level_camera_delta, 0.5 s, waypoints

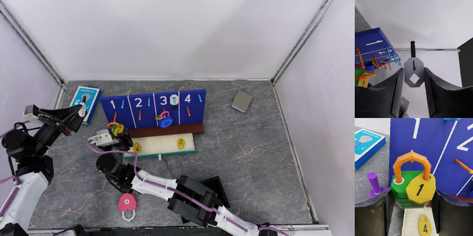R -228 748 329, -16 6 98, 96 -20 17, 58. L -320 589 338, 43 -1 90, -4 -100 0, 34. Camera 877, 1 88 47, 100 -1 0

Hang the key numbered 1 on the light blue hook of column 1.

R494502516500500499459 L501498499501501500466
